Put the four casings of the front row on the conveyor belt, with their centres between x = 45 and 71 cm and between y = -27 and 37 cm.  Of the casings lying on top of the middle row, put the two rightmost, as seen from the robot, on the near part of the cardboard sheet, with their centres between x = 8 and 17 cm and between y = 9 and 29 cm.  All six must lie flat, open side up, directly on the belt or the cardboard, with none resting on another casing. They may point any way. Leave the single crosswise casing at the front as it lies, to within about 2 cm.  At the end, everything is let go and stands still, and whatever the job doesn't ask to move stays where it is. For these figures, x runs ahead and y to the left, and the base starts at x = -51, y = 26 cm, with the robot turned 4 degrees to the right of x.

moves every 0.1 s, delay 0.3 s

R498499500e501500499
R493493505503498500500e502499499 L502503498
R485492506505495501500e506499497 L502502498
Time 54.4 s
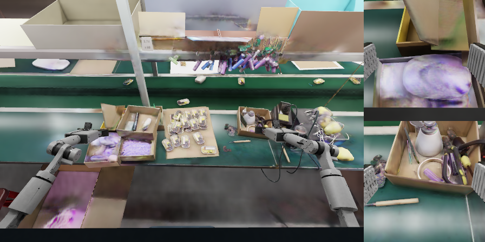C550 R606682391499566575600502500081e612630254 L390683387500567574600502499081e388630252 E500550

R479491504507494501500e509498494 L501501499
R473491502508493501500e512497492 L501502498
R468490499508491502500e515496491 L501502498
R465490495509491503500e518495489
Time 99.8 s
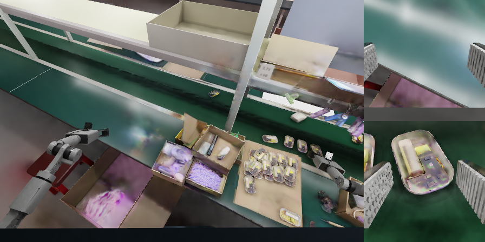C551 R692722374540558571587500451059e649610279 L390684388499567574600502499081e387631253 E500550

R500487500
R498483498
R496482496
R484474490
R473466485
R468465481
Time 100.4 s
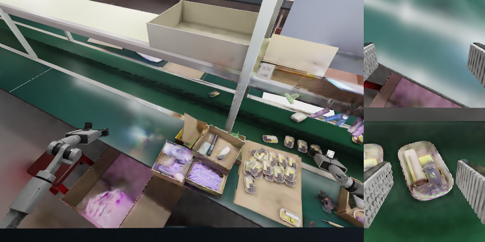C551 R690717374539558571588499452059e654608273 L390684388499567574600502499081e387631253 E500550

R468465482
R467463483
R467463484
R481479491
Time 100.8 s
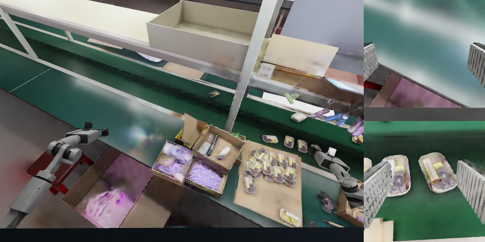C551 R680702369540557571587500451059e663602262 L390684388499567574600502499081e387631253 E500550

R495495497
hold
hold
hold
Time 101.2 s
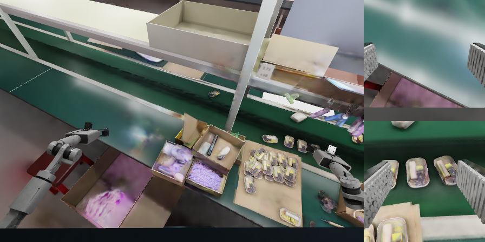C551 R669691364539558572587501452059e669596260 L390684388499567574600502499081e387631253 E500550

hold
R491507493499498500500e498503498
R465523475496494498500e489514491
R430539454494490497500e476528484
R396544440495485498500e465537478
R371534435497482500500e458539475
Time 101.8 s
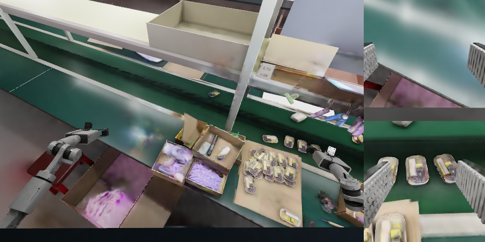C551 R667693361539558572589499453059e668598258 L390684388499567574600502499081e387631253 E500550

R361517436500481502500e454537475
R365499445503482505500e455531478
R389487457504486506500e462522483
R431487474503492504500e476513490
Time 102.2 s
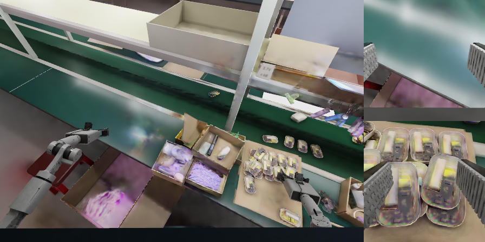C551 R622707337523561576597494475059e654611250 L390684388499567574600502499081e387631253 E500550

R474495490501497502500e490505496
R495499498
hold
hold
